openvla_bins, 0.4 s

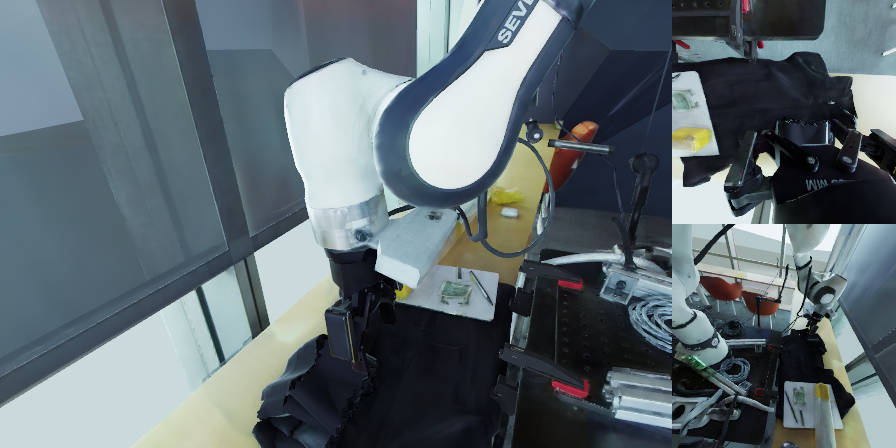R 56 164 440, 22 91 35, -51 41 -76, 89. Camera 515, -9 -91 -41

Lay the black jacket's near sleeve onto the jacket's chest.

161 158 115 123 132 122 255
